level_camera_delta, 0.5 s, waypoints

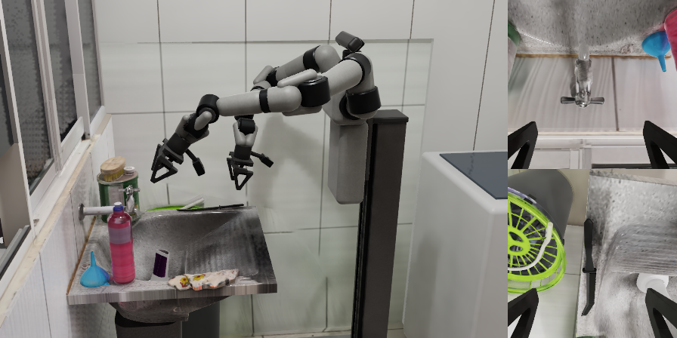R -60 708 1811, -20 98 -4, 22 0 -97, 89. L -282 571 1526, -63 77 -9, 15 0 -99, 89. Camera 804, 0 34 94, 100 0 0

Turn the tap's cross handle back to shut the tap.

done
